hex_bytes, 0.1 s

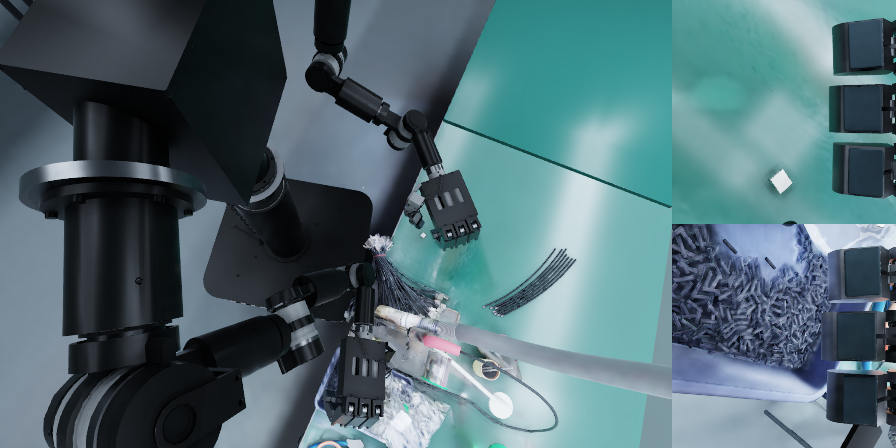R 53 889 -151, -29 94 -20, 65 34 68, 27, tips -112 -68 128, -99 -99 124, -75 -117 125, -52 -136 119. L 261 848 268, 2 99 12, 84 5 -55, 29, tips -112 68 129, -100 102 127, -77 121 127, -53 138 119. Base. Camera 920, 0 95 32, 100 0 0

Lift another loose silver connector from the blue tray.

80980781180880F7FEC57800800800800800800800800800800800800800800800800800800C05800800800800800800800800800800800800800800800
